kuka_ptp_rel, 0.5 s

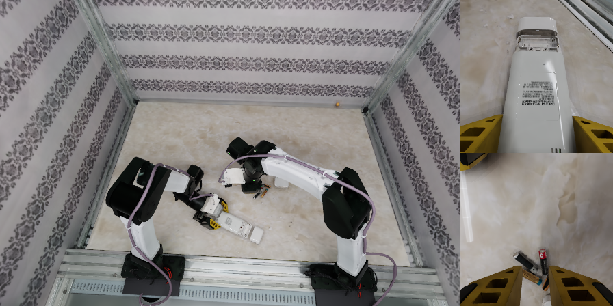R joints 48 117 93 -60 1 -48, 277 2 79, 9 7 -99, 99 11 9, 21. L joints -20 107 40 -28 59 96, 172 95 12, -33 -78 -53, -92 38 1, 53. Camera -88 45 872, 53 3 -85, 5 -100 -1

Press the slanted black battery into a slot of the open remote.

R: PTP_REL {A1 -2.16, A2 3.87, A3 3.35, A4 -1.67, A5 0.28, A6 -4.34}
R: GRIP(21.1)
L: PTP_REL {A1 0.11, A2 0.15, A3 -0.04, A4 0.07, A5 0.25, A6 0.24}
L: GRIP(38.2)
